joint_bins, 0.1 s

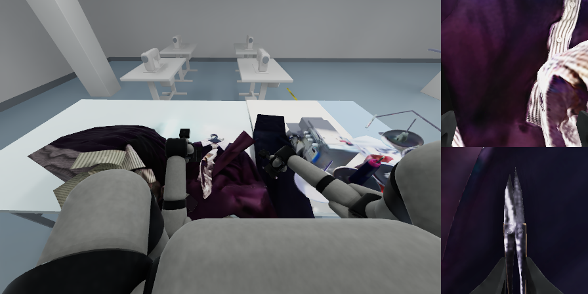R joints -13 32 -30 -95 9 66 -10, 516 -221 61, 31 -4 -95, 53 -82 21, 14. L joints 13 3 0 -136 -12 86 -12, 516 211 199, 59 1 -80, 2 -100 0, 89. Torso joints 652. Base. Camera 64 57 706, 71 0 -70, 0 -100 0

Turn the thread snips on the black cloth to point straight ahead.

134 119 139 127 130 134 141 0 128 128 128 128 128 128 128 255 128 128 128 128
